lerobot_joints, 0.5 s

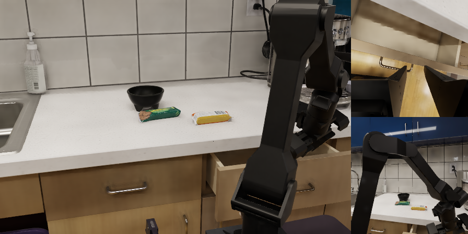R joints -50 103 57 -21 -12 -65, 276 -275 177, 41 -17 -90, 23 -93 28, 30. Camera -437 253 572, 91 -23 -35, -24 -97 0
{"j1.pos": -50.1, "j2.pos": 103.1, "j3.pos": 57.3, "j4.pos": -20.7, "j5.pos": -12.0, "j6.pos": -64.8, "grip.pos": 35}

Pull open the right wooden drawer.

{"j1.pos": -40.3, "j2.pos": 117.1, "j3.pos": 71.5, "j4.pos": -29.9, "j5.pos": -11.8, "j6.pos": -37.3, "grip.pos": 35}
